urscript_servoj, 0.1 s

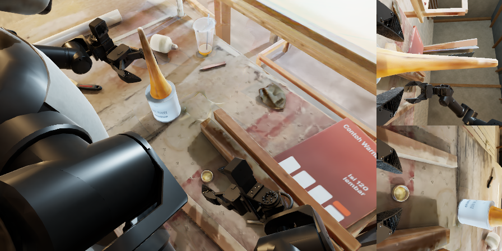R joints 31 -65 13 -109 -18 -11 41, 227 -194 59, 13 79 -60, 99 -17 0, 62. L joints -27 55 -59 -74 61 -35 -72, 375 141 206, -1 -100 1, -100 1 0, 79. Camera 22 -374 769, 37 41 -83, 59 -80 -13
servoj([0.5491, -1.1376, 0.2229, -1.8959, -0.3097, -0.1907, 0.7217]) # right
rq_move(85) # right
servoj([-0.4650, 0.9526, -1.0288, -1.2893, 1.0611, -0.6099, -1.2507]) # left
rq_move(36) # left

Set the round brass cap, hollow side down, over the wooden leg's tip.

rq_move(82) # right
servoj([-0.4555, 0.9694, -1.0007, -1.1878, 1.1338, -0.6518, -1.3784]) # left
rq_move(4) # left
